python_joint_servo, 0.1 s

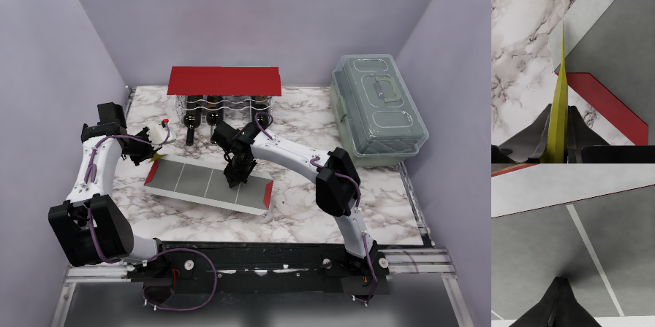R joints 52 125 109 -66 -1 84, 245 79 82, 5 12 -99, -52 -85 -13, 0. L joints 14 84 69 -52 26 76, 328 348 144, 43 -34 -84, -86 -44 -27, 7. Camera -110 43 852, 49 -1 -87, -1 -100 0
right.servo_j([0.909, 2.179, 1.909, -1.157, -0.009, 1.465])
right.gripper.move(0.000)
left.servo_j([0.239, 1.461, 1.200, -0.915, 0.459, 1.328])
left.gripper.move(0.007)

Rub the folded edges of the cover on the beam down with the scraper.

right.servo_j([0.916, 2.198, 1.904, -1.176, 0.023, 1.468])
left.servo_j([0.290, 1.387, 1.099, -0.956, 0.420, 1.348])
left.gripper.move(0.000)
